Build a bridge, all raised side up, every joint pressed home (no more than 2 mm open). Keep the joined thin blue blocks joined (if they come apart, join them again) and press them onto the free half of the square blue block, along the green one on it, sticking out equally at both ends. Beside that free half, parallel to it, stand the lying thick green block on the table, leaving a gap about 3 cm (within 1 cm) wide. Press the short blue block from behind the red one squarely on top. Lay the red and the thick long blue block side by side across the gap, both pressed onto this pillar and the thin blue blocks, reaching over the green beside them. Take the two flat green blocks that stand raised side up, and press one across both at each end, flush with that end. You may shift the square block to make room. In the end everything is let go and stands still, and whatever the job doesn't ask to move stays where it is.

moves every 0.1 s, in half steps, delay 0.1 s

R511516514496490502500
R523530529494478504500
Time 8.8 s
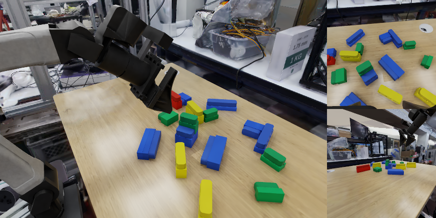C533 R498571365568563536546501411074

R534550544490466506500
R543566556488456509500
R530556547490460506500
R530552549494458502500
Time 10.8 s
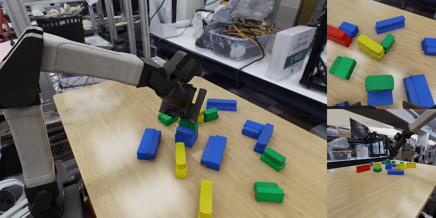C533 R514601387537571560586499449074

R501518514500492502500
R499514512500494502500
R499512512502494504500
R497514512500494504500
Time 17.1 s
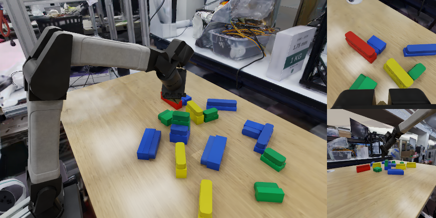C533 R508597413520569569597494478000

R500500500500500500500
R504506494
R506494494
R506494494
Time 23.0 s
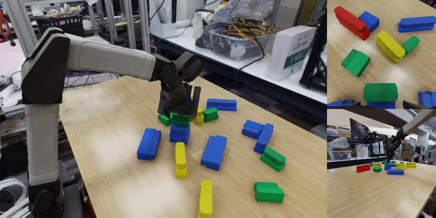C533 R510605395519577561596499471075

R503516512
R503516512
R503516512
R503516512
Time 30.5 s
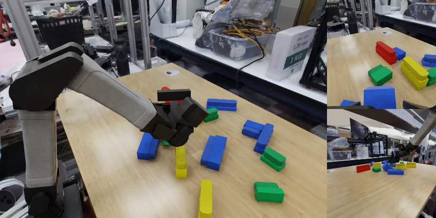C533 R502607394494525597600503505075

R496474496508498494500
R498480498506498494500
R498488500
hold
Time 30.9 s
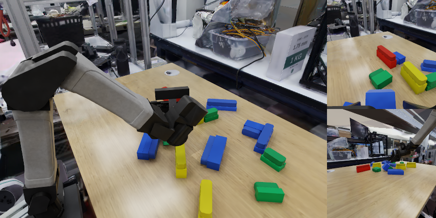C533 R502604393494521598600499506075

hold
hold
hold
R500504500
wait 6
R500508500498500502500
R498514500496500502500
R496520502494500504500
R496522502494500504500
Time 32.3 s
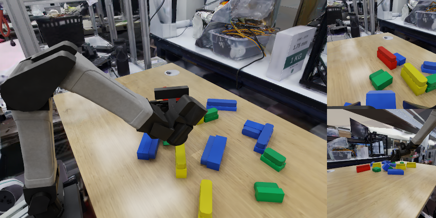C533 R501603393494521598600499507075

R498526506494500504500
R498528508
R500532510
R501534514
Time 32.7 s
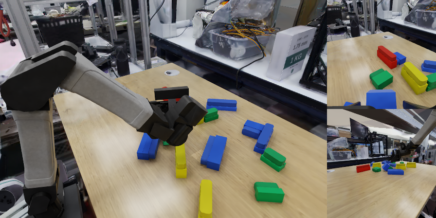C533 R501604393494522597600500506075

R499536516
R497534518
R499532518
R501532518
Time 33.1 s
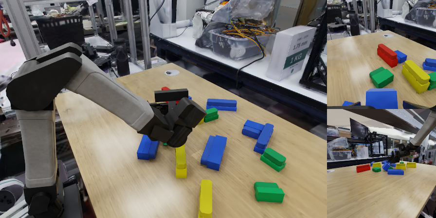C533 R501607395494522597600500507075

R501532518
R501532518
R501532518
R501530518
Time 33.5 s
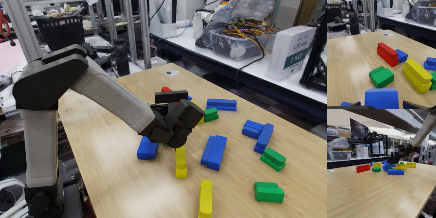C533 R501609396494522597600500507075

R501526516
R499526516
R499528516
R499530516
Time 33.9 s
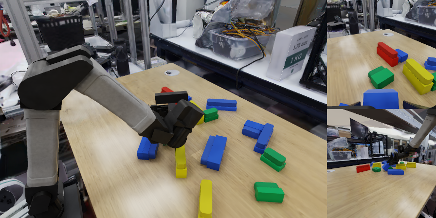C533 R501610398494522597600499507075

R499532514
R499528512
R498522510
R498520508
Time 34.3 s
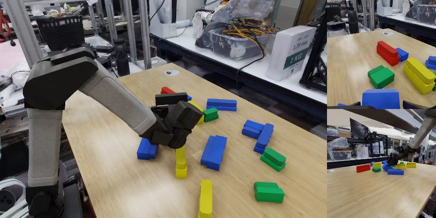C533 R501612399494522597600500506075

R498518508
R498520508
R498520508
R498516506
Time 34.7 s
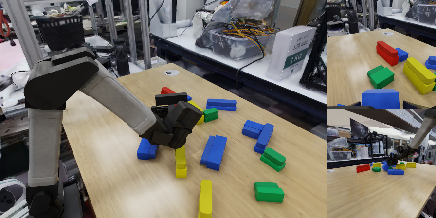C533 R501613399494523597600500506075

R500510504
hold
hold
R502498500502500500460
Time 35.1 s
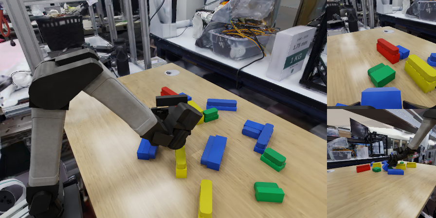C533 R501614400494524597600501506075

R500498502502498500460
R500498500502498500460
R500498500500498500460
R500498500500498500460
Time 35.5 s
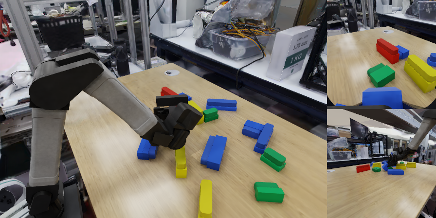C533 R501614400494523597600501506060

R500498500500498500460
hold
hold
hold
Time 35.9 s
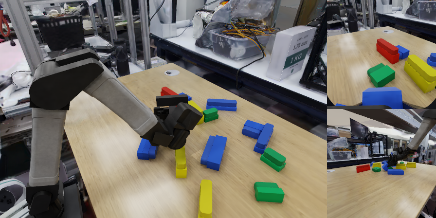C533 R501614400494523597600502506060

hold
hold
hold
R502496500498502500490
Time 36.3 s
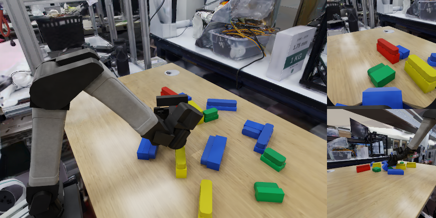C533 R501614400493524597600502507060

R506492500492502500490
R508490500482502501490
R512488499472502497490
R510490500462502496490
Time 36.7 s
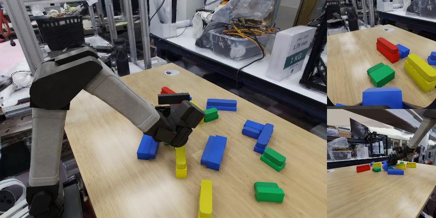C533 R503613400492529596600503507060

R504496496454504494490
R498502492448504495490
R495506486444504495490
R495506482442504495490
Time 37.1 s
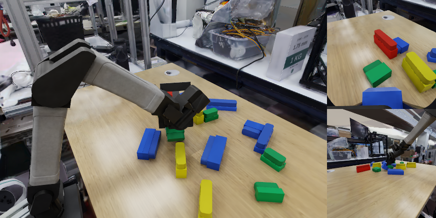C533 R504612402492548587600502508060

R497508478442506495490
R495518476442506497490
R495526474442506499490
R495530472448506498490
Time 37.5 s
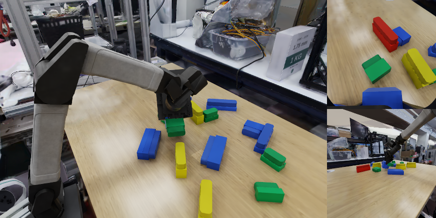C533 R504610403494565576600500508060

R495524472454506498490
R497518474468506498490
R501510478478504497490
R503508484486504497490
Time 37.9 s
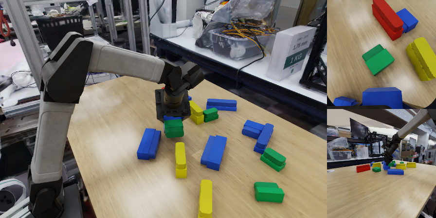C533 R503613401494578562600501507060

R506504490492504496490
R508502494494502496490
R508502498
R506500498
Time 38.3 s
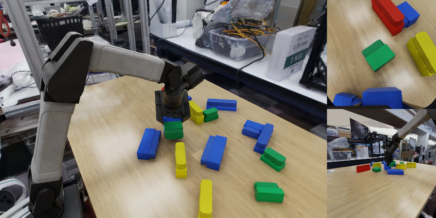C533 R503613400495580559600502506060

R504500500
hold
hold
hold
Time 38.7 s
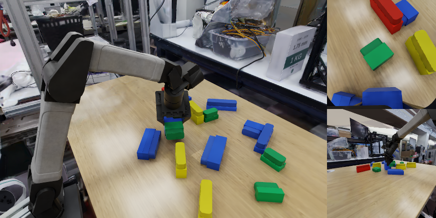C533 R503614399496581558600501506060

hold
R500476500
R500452500498500498490
R500440492487496489490
R497438482477494481490
